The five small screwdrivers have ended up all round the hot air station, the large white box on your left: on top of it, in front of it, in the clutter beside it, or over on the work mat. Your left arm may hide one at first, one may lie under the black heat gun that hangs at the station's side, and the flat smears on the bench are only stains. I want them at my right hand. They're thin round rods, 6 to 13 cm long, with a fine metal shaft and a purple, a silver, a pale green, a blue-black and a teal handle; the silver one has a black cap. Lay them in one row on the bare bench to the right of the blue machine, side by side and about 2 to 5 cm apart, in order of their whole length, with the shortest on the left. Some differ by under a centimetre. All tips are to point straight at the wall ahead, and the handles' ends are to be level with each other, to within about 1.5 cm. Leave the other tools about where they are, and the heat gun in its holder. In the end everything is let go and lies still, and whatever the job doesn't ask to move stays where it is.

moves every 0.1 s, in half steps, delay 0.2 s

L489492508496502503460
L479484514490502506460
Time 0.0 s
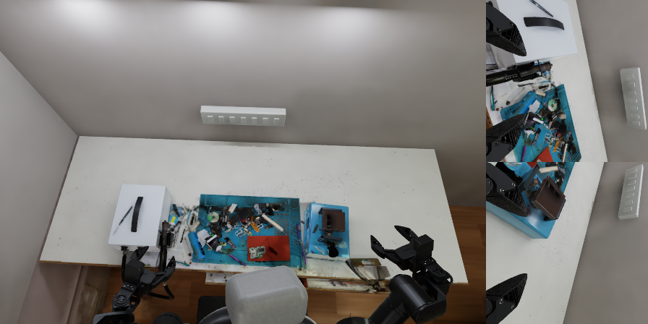C563 R625786323474557578594497534092e585782223 L429787306525557578594505467093e430751175

L467468528489504512460
L461458536488506514460e383516594
L454454539487508516474e373500609
L444458538484506517483
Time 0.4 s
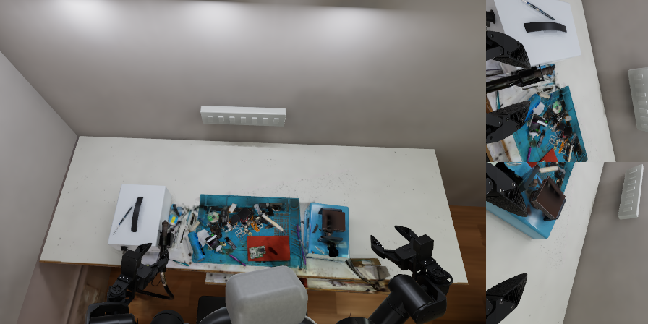C563 R625786323474557578594497534092e585782223 L425785308524565572593505464051e418755185

L447456540485504515494
L452454540488506514500e403442603
L459460535489506512500e415412568
L456468529487502511500
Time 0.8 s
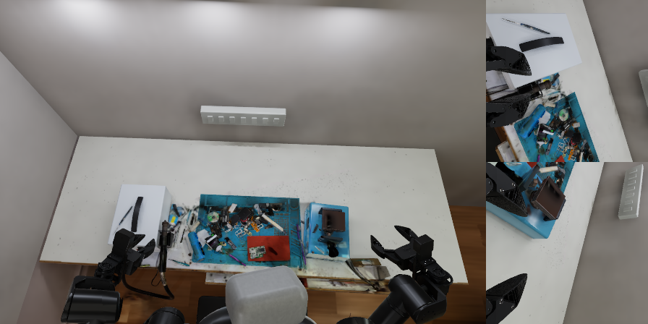C563 R625786323474557578594497534092e585782223 L417778314521575562591508459030e397753207

L474484516492500507500
L487494507
hold
hold
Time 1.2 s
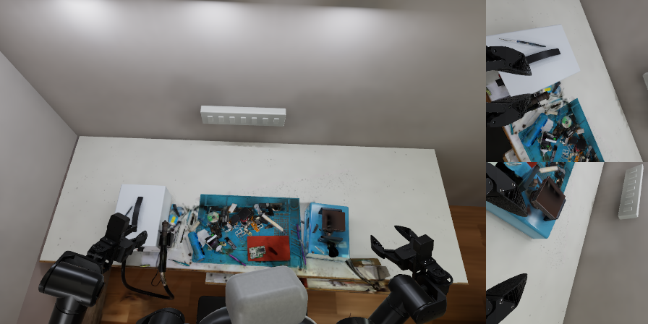C563 R625786323474557578594497534092e585782223 L411773319518580557589511456030e385740217

hold
L496502498e499496493
L495504502e498488490
L489504508499500497500e496480486
L484508510498498495500e493470483
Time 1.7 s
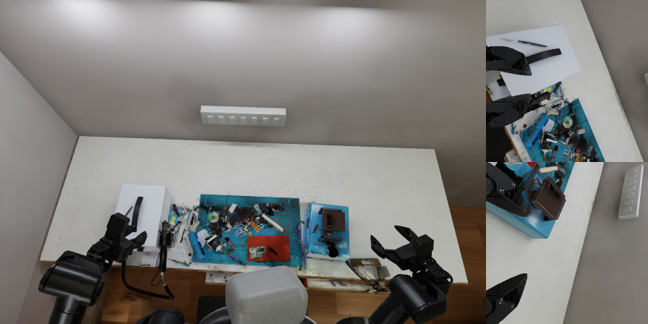C563 R625786323474557578594497534092e585782223 L411773319518581557589511456030e385739216

L480514512498498495500e491460479
L474518516498498495500e490452481
L468520517498498495500e488446485
L463522519498498495500e488440489
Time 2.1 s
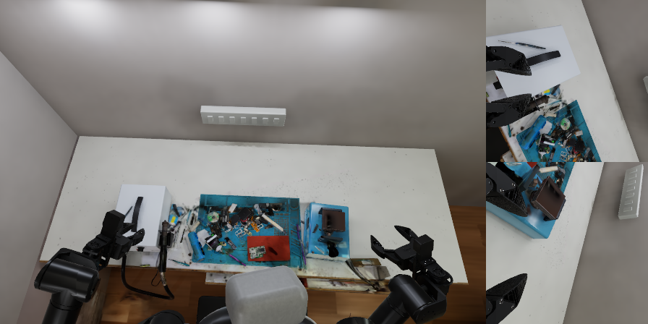C563 R625786323474557578594497534092e585782223 L408774322520580557590508457030e383732213

L460526520e488436498
L458528523499498497500e488436505
L457530525e489438512
L458534523499500497500e490440519
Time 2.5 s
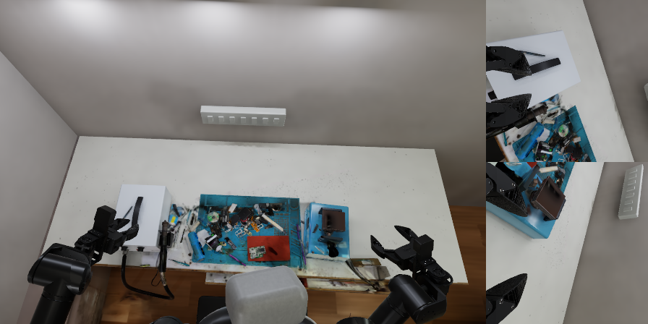C563 R625786323474557578594497534092e585782223 L401778327522579558591505458030e381721212

L461534522e491444525
L462536521500502500500e492452528
L466534521502504501500e493460530
L471536516e495466531
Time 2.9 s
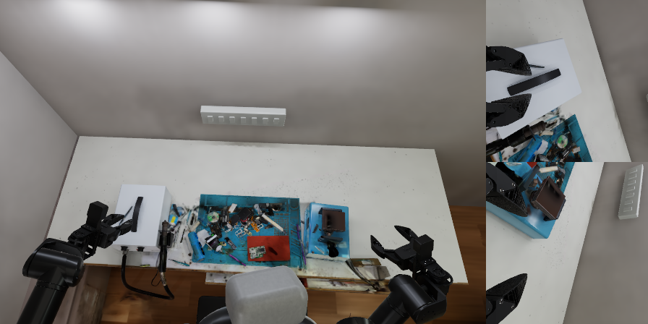C563 R625786323474557578594497534092e585782223 L393783333524577559591504458030e379710215

L475534514502502501500e496474529
L481530510503504499500e498480526
L482526504e498486521
L487520502e498490517
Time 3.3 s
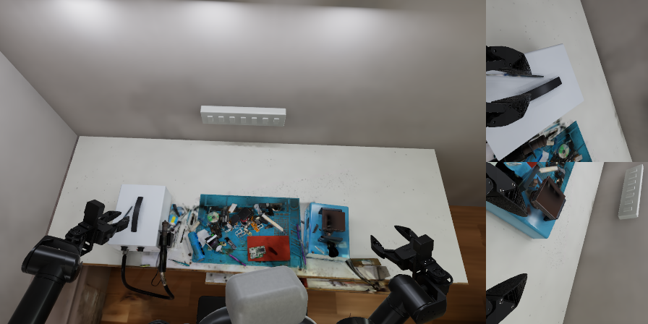C563 R625786323474557578594497534092e585782223 L388789337525576560590505456030e378704221

L494510503500502500500e499494511
L499504502e500498504
hold
hold
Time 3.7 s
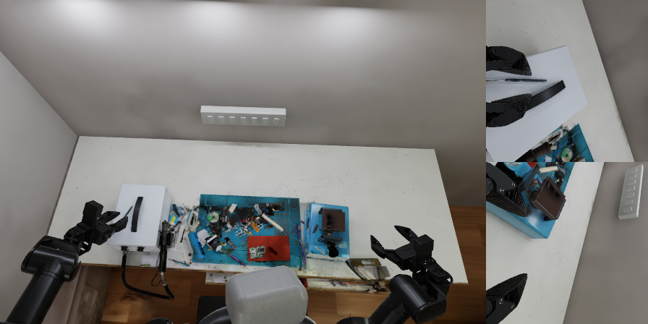C563 R625786323474557578594497534092e585782223 L386793338526576560589505455030e378702224

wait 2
L500502500
L496506500
L491510500
L493508501
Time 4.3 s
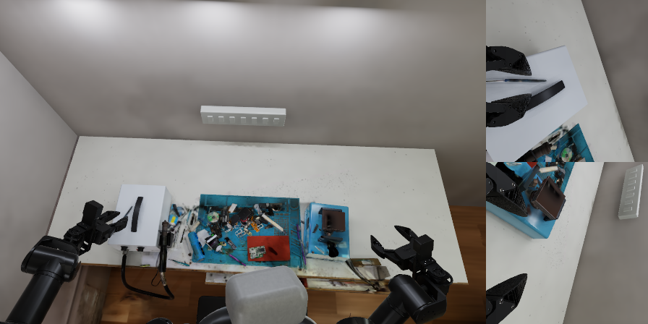C563 R625786323474557578594497534092e585782223 L386793338526576560589505455030e378702224

L493508501500498500500
L493508501
L491510500
L493508501
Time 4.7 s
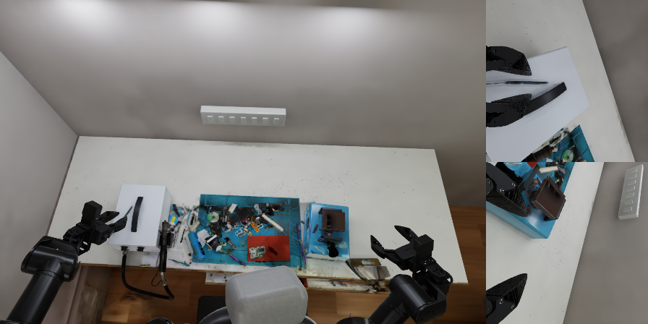C563 R625786323474557578594497534092e585782223 L384794338526576560589505455030e378702225

L494508499
L497510496
L497512496
L497512496
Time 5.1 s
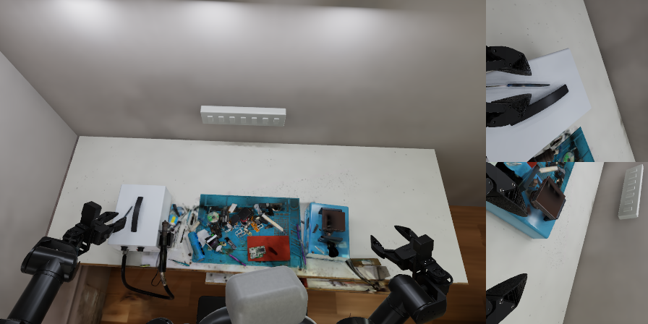C563 R625786323474557578594497534092e585782223 L383796338526575560589505455030e377703226

L496510495
L496510495
L495510497
L496510498
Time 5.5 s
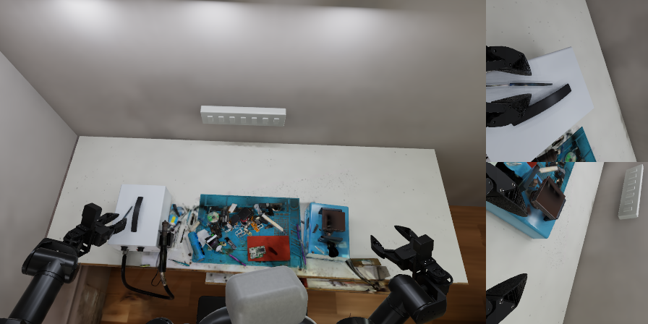C563 R625786323474557578594497534092e585782223 L383798338526575560589505455030e377703226

L496508498
L496508498
L496510498
L496508498
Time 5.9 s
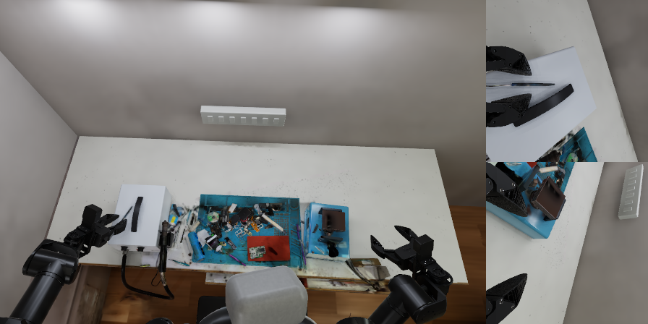C563 R625786323474557578594497534092e585782223 L383799337526576560589505455030e377703226

L497508496
L496508498
L496508498
L495508497
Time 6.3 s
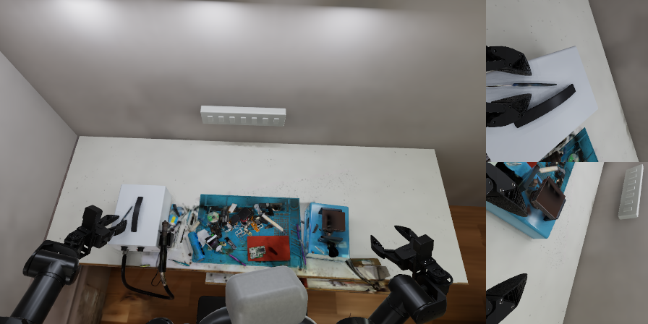C563 R625786323474557578594497534092e585782223 L382801337526575560589505455030e377704226

L495508497
L497508496
L497508496
L497512496
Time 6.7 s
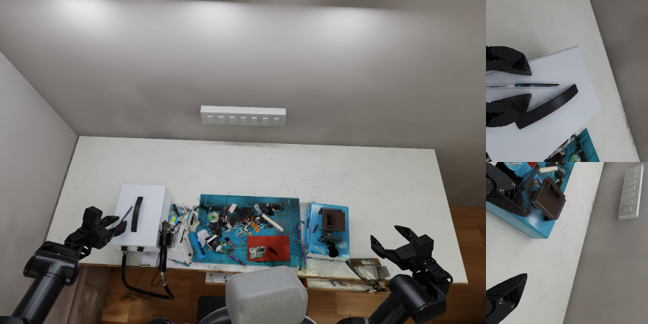C563 R625786323474557578594497534092e585782223 L382802336526575560589505455030e377704227

L500500500
L500500500500500500500
hold
hold
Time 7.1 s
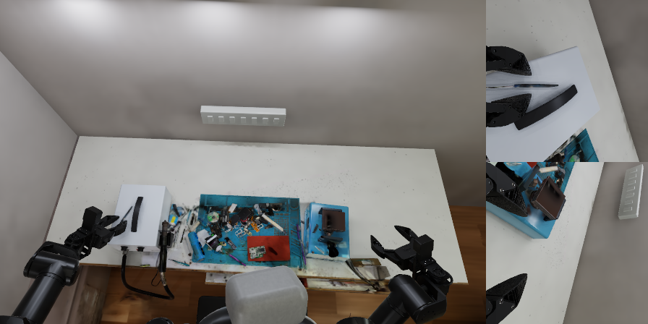C563 R625786323474557578594497534092e585782223 L382802337526575561589505455030e377704227

hold
hold
L498502499499498502470
L496504498497498501470
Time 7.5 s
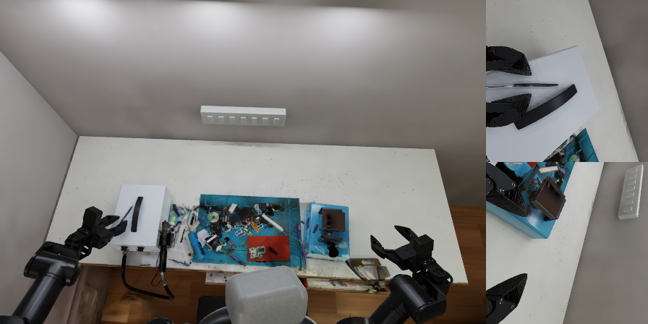C563 R625786323474557578594497534092e585782223 L382802337526575561589505455030e377704227

L499504497497498501479
L499504497497498501495
L501504498500500500495
L501502498500500500495
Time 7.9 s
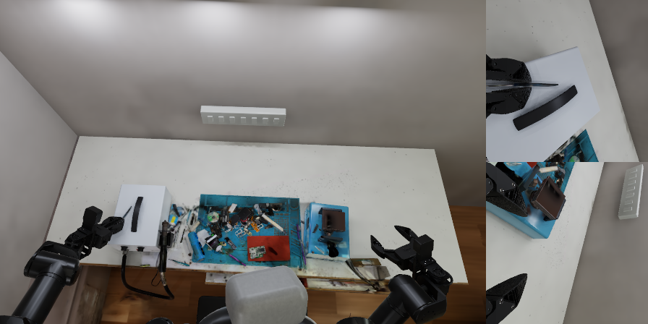C563 R625786323474557578594497534092e585782223 L382802337525575561590505456006e377704227

L504488502
L506474505
L511450517
L516432526
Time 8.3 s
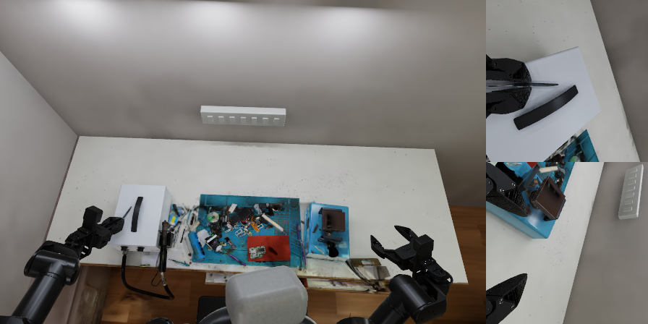C563 R625786323474557578594497534092e585782223 L382801336525576560590505456006e377704227

L523428521
L528432510
L520458506
L507478508
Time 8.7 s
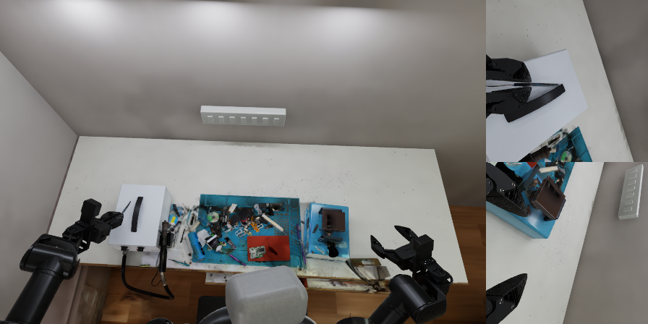C563 R625786323474557578594497534092e585782223 L385791339525576560590505456006e378702225

L501494503
L503494504
L503494504
L503494504
L500496504
L501496503
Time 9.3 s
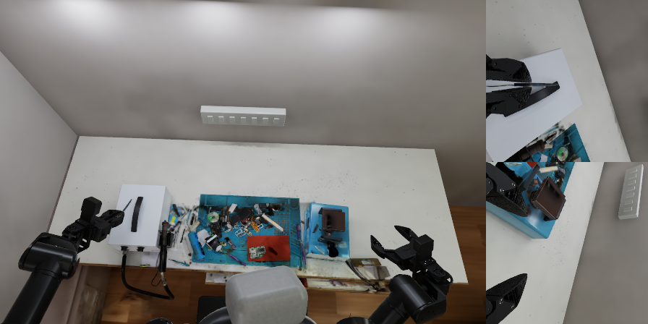C563 R625786323474557578594497534092e585782223 L386787339525576560590505456006e378701223

hold
hold
hold
hold
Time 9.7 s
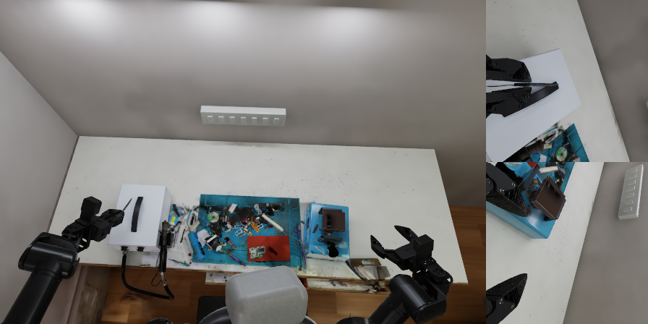C563 R625786323474557578594497534092e585782223 L386787339525576560590505456006e378701223

R485488508505494496460
R469478515507486490460
R449466523512478486460e519492476
R441458526513476484460e529490470
R435456525513472480474
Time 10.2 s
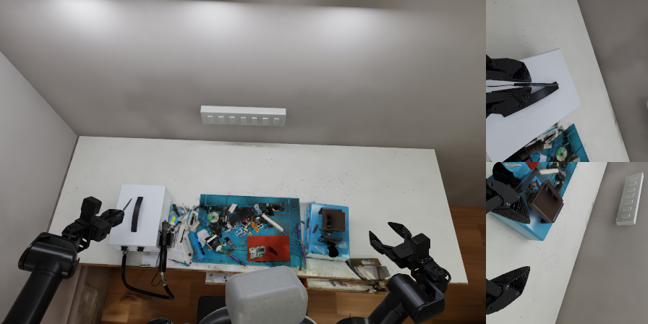C563 R621782325471555578591491540065e585782223 L386787339525576561590505456006e378701223

R431452529514470478484
R430452531516470479494e540486492
R429448533516470479500e549482492
R429456528513470480500
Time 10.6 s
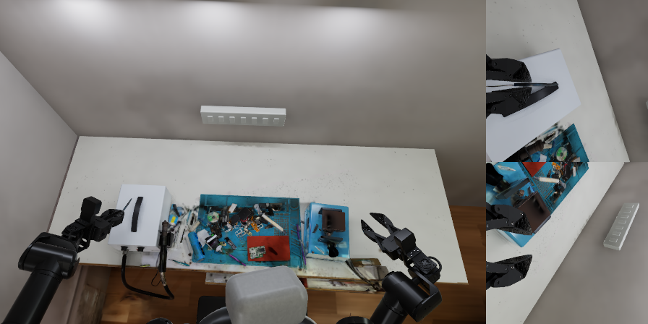C563 R608773331463551578580474555033e590780221 L386787339525576561590505456006e378701223

R427452532515470481500
R430450534517470480500
R430448534517470480500e541482533
R431450532516470479500e545478539
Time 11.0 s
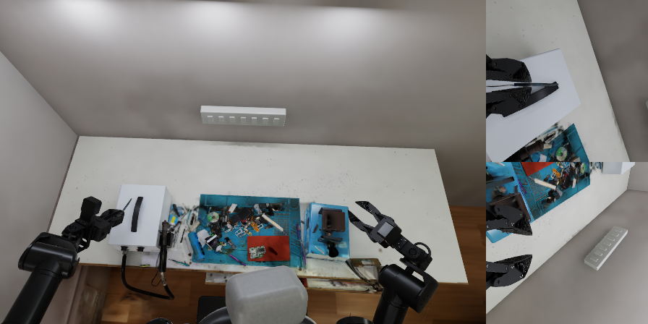C563 R593763337455549574562457566032e598777223 L386787339525576561590505456006e378701223

R430450531516470479500
R432452530515472481500
R435454529515472481500
R446462526513476484500
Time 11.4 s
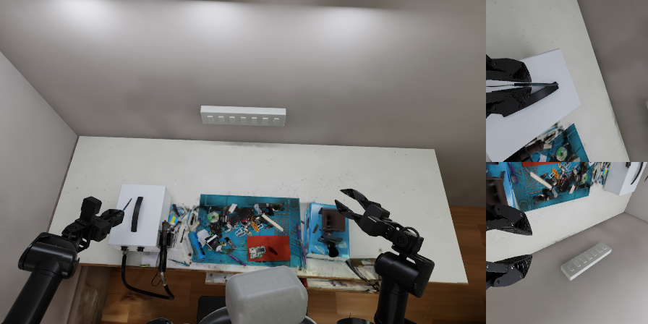C563 R580753344447548570540442571032e605774231 L386787339525576561590505456006e378701223

R458470521509482487500
R478484511505490494500
R493492505
hold
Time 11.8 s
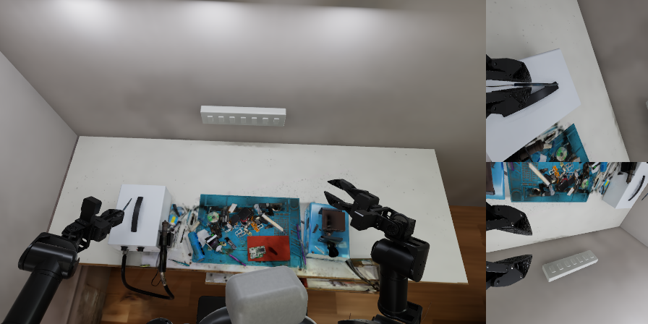C563 R570746348442549565523433570032e610770240 L386787339525576561590505456006e378701223

hold
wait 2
L506502505e499504506
L528506519502508501495e497512519
L564512538502516501495e494522537
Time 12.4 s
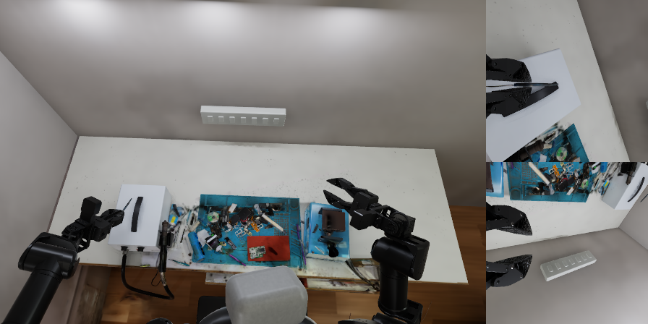C563 R569746349441548565522432570032e610769241 L386787340525575561590506456006e378702224

L597514556504524500495e493532557
L627512571506530501495e497538575
L655508579510536503495e501542593
L683498585514542503495e510542607
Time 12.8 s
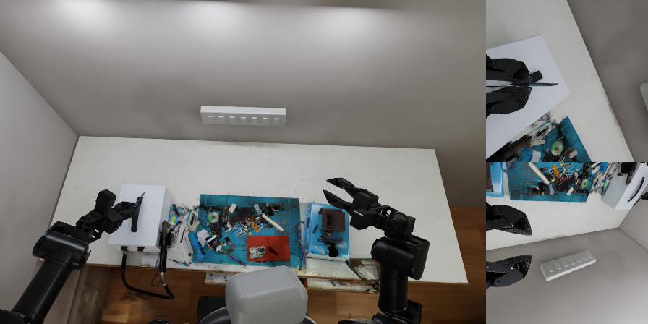C563 R569746349441548565522432570032e610769241 L400788349531574560584508446006e377706232

L705486583516546504495e519540618
L724472577519548508495e534534629
L738456568524550510495e547524633
L753444552528554510495e563514635
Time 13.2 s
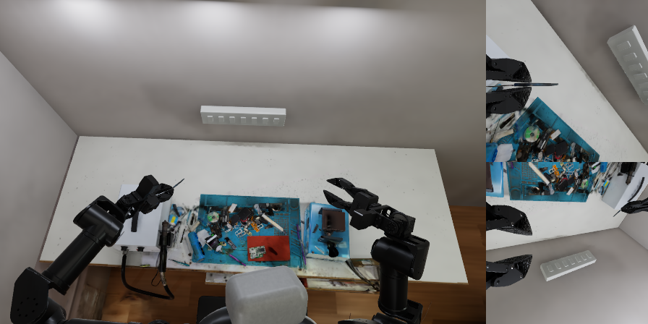C563 R569746349441548565522432570032e610769241 L436787365545569556564518426006e380713253

L757436531530554511495e576504630
L753430509534552513495e587494622
L748424488536550512495e597484612
L737424466535548511495e602476599
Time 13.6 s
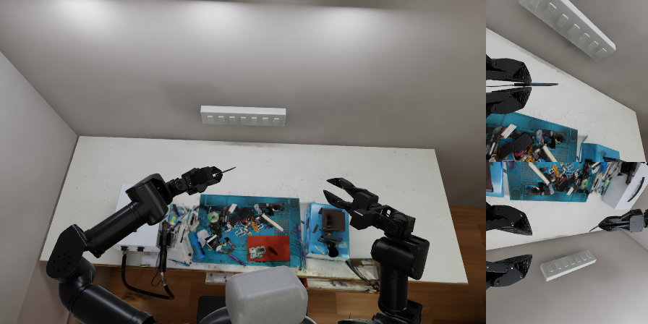C563 R569746349441548565522432570032e610769241 L485775375559563551532539414006e393716279

L720428451535546511495e605470584
L697434439533542510495e602466567
L671444432531536510495e596466553
L644454433528532508495e585470540
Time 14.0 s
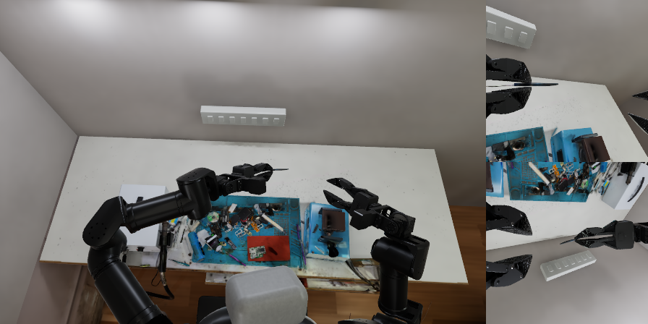C563 R569746349441548565522432570032e610769241 L531759369570555545501562422006e412711298

L614466438523526508495e571474528
L580478451515518506495e552480518
L547488471510512503495e531488510
L516498490504504502495e512496504
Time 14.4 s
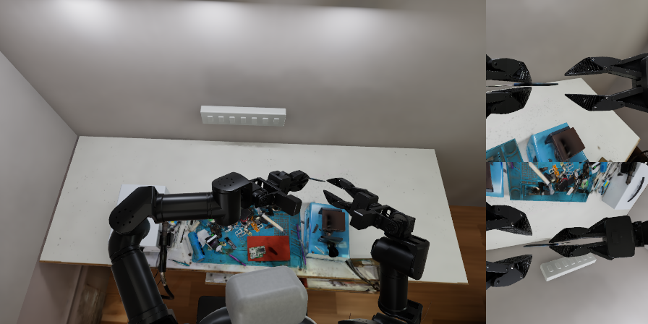C563 R569746349441548565522432570032e610769241 L558750357576551539483575436006e427706305

hold
L499504502
hold
hold
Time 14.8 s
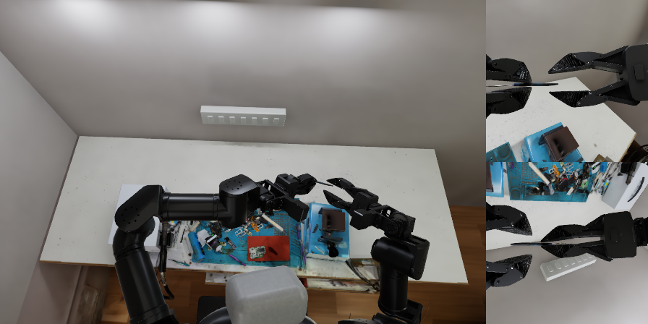C563 R569746349441548565522432570032e610769241 L562749354577551538480576439006e431705306

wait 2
R499504502500502500493
R497506505500502500493
R497508505498500499494
R497508505
R499508506
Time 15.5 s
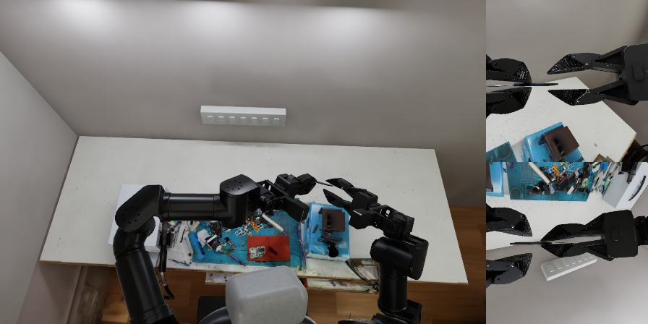C563 R569746349442548565522432570027e610769241 L562749354577551538480576438006e431705306

R499508506
R499508506
R499506506
R497506505
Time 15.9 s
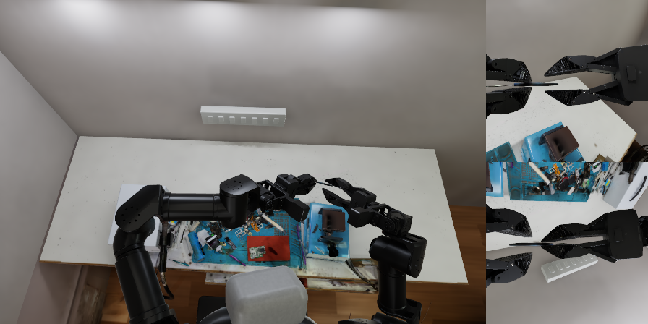C563 R569748350442549565522433571026e610769241 L562749354577551538480576438006e431705306

R496506507
R496508507
R497506505
R499504502500500500474
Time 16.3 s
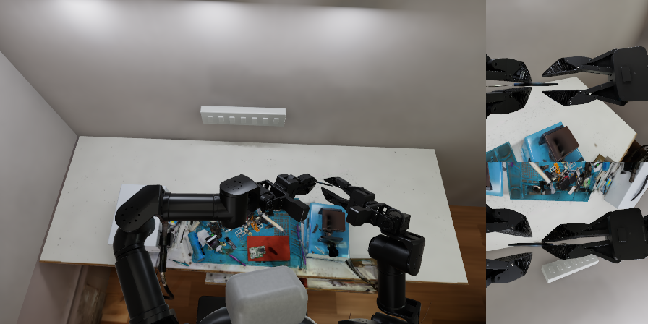C563 R568749352442549565522433571026e610769241 L562749354577551538480576438006e431705306

R499502502502500501474
R499502502502500501481
R500502500500500500494
R502502501500500500494
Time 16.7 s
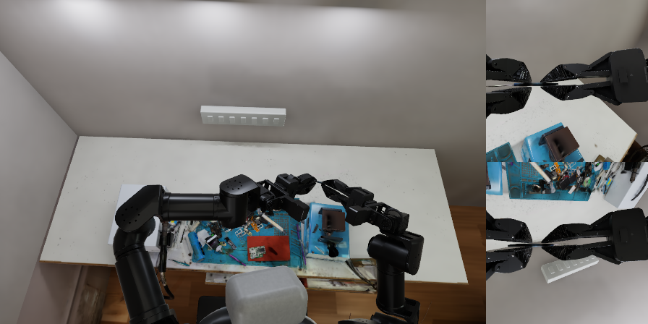C563 R568750352442549565522432570005e609770241 L562749354577551538480576439006e431705306

R502502501500500500494
L500498500500500500524
L501498498500500500524
L490488488500500500521
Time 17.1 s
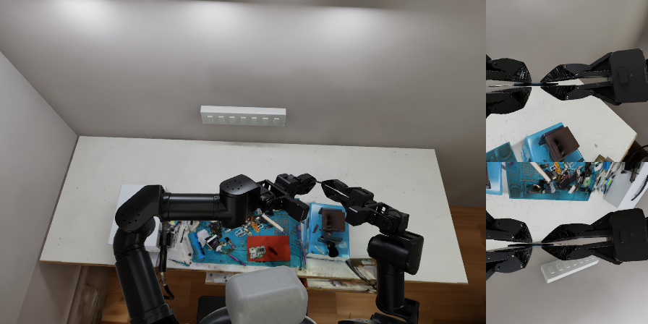C563 R568750352441549565522432570005e609770241 L562749354577551538480576438007e431705306

L482478479500500500508
L478456477
L479442480
L488456489
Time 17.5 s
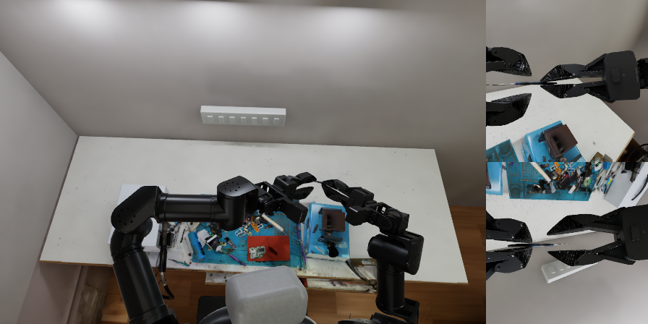C563 R568750352442549565522432570005e609770241 L560747351577551538480576438028e429703306

L496482498
hold
hold
hold
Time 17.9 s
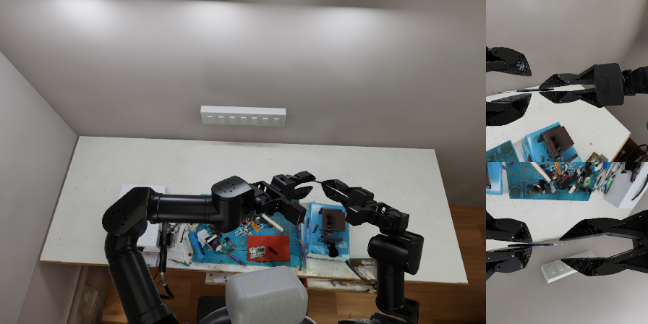C563 R568750352442549565522432570005e609770241 L558740349577551538480576438028e426700304

hold
R513506505498504504494e501500498
R551524522492516511495e500502491
R606554540483534523495e499504484
R661586546477550531494e499506472
R706622534473562538494e498506465
R741654507470570541494e497506458
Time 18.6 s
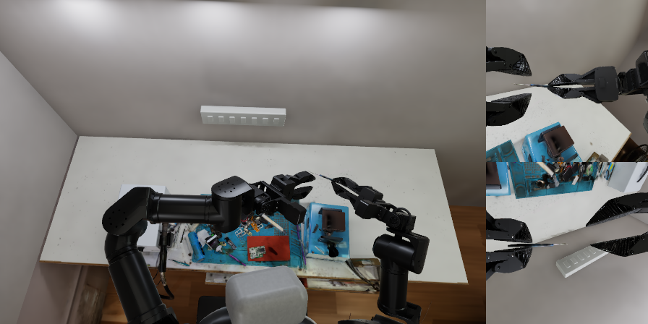C563 R583757358447547571541441570005e609770239 L558740349577551538480576438028e426700304

R759684467465578540495e498506456
R756696425466580539495e497504453
R738702383468578535494e497502453
R702692356468572531495e497502458
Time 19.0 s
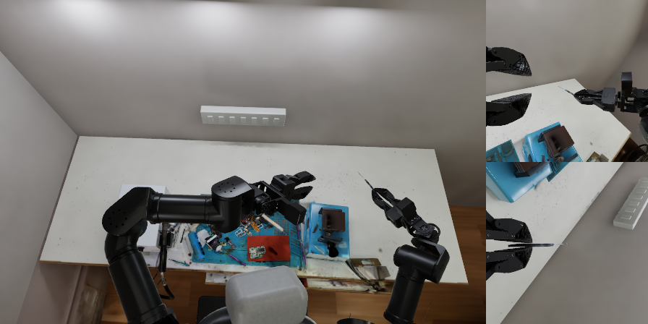C563 R631789357473552581584472546005e609771231 L558740349577551538480576438028e426700304

R658666350471562525495e498500465
R610624372478546520494e498500474
R562576417487528511495e499500484
R524528467495512504495e499500493
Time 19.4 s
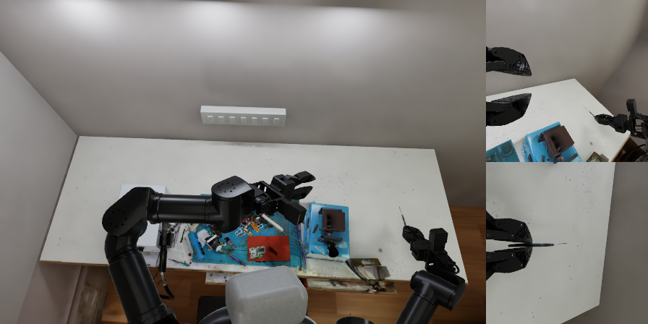C563 R669824330499566575600496504005e608772224 L558740349577551538480576438028e426700304

R504504493
hold
hold
hold
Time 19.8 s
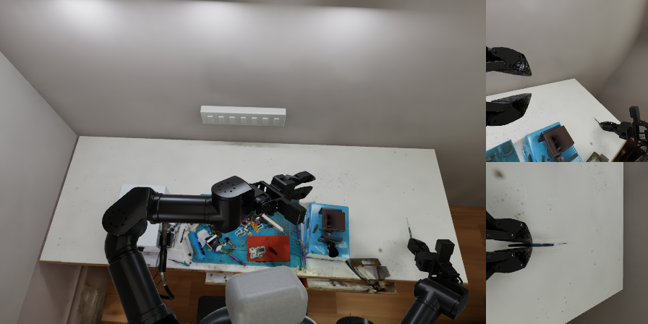C563 R675831323504569572600499496005e608772222 L558740349577551538480576438028e426700304

hold
R499512502
R499524502
R498530499
R498522499
R499516502
R501508503500500500514
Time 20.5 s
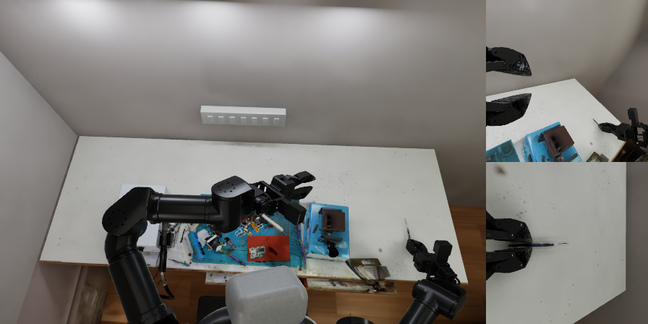C563 R674835323503569572600500496005e608772223 L558740349577551538480576438028e426700304

R499504502500500500514
R499500502500500500512
R501498503500500500505
R502470501
